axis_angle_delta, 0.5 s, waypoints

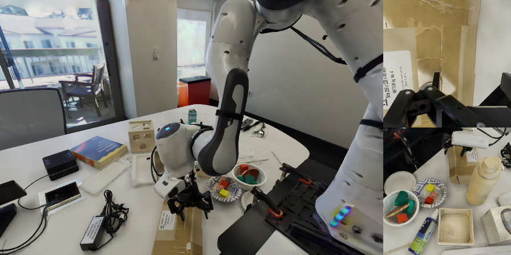R 326 244 70, -17 -17 -97, -68 -69 24, 78. Camera 22 541 631, 67 -59 -46, -65 -76 2

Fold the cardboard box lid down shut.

position: 0.9 1.1 10.6; rotation: 0.26 0.97 -0.03 0.5; gripper: 8.7
